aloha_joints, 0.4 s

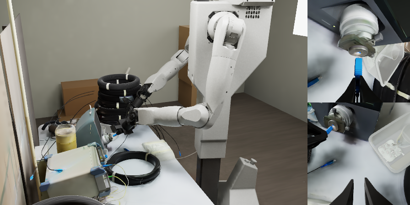R joints -15 -50 57 102 -60 -27 -23, 501 -170 175, 58 27 -77, 41 -91 0, 15. L joints 15 18 -49 -79 103 4 -31, 558 -55 122, 55 -44 -71, 40 -61 69, 6. Torso joints -100. Base. Camera 446 1631 935, -6 -94 -34, -100 6 0
[0.259, 0.323, -0.863, -1.381, 1.805, 0.069, -0.544, 0.06, -0.263, -0.881, 0.990, 1.779, -1.052, -0.464, -0.401, 0.16, -0.100, 0.000, 0.000, 0.000]

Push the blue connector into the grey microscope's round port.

[0.268, 0.315, -0.860, -1.354, 1.810, 0.079, -0.529, 0.00, -0.263, -0.881, 0.990, 1.779, -1.052, -0.464, -0.401, 0.18, -0.100, 0.000, 0.000, 0.000]
